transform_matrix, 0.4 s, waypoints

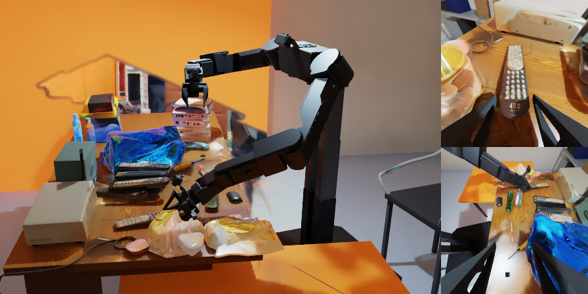R 398 -172 269, 19 74 -65, 97 -25 -1, 62. L 635 255 23, 86 -6 -52, -1 -100 9, 64. Camera 1008 1740 816, -33 -88 -34, -94 35 0
right matrix: 0.166 0.968 0.187 0.398 0.625 -0.250 0.739 -0.172 0.762 -0.006 -0.647 0.269; gripper: 0.062
left matrix: 0.518 -0.012 0.855 0.635 0.072 -0.996 -0.058 0.255 0.852 0.091 -0.515 0.023; gripper: 0.064

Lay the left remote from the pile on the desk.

right gripper: 0.064
left matrix: 0.516 -0.020 0.856 0.638 0.066 -0.996 -0.064 0.248 0.854 0.090 -0.513 0.088; gripper: 0.067
